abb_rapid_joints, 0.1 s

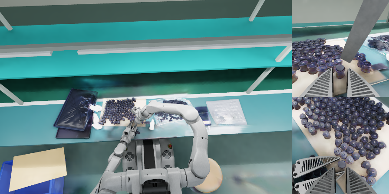R joints 11 -16 -110 -87 124 -46 -27, 523 98 75, 23 27 -93, 75 -66 -1, 24. L joints 110 29 13 -117 -20 14 1, 525 118 20, 87 -35 -34, -37 -93 0, 31. Camera -88 41 1421, 54 -3 -84, -6 -100 0
T_ROB_R: MoveAbsJ [11.2,-16.1,-110.5,-86.6,123.9,-46.1,-27.2], vmax, fine, tool0;
T_ROB_R: g_MoveTo 23.6;
T_ROB_L: MoveAbsJ [110.1,28.8,12.8,-116.8,-19.7,13.8,1.4], vmax, fine, tool0;
T_ROB_L: g_MoveTo 31.4;

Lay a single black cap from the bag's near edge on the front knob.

T_ROB_R: MoveAbsJ [12.8,-18.9,-110.2,-90.7,125.2,-46.2,-28.9], vmax, fine, tool0;
T_ROB_R: g_MoveTo 23.3;
T_ROB_L: MoveAbsJ [110.5,28.9,12.7,-117.0,-19.7,13.6,1.4], vmax, fine, tool0;
T_ROB_L: g_MoveTo 32.1;
